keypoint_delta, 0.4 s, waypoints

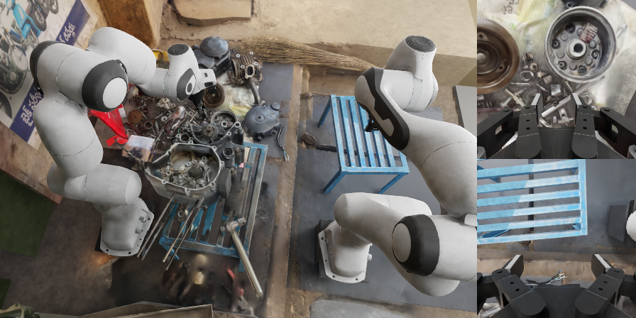R 439 901 571, -1 100 0, -10 0 -100, 85. L -121 1123 734, 17 98 -7, 24 -11 -97, 36. Camera 1219, 2 91 42, 100 -2 0

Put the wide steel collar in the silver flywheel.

L496532496508500509507498500
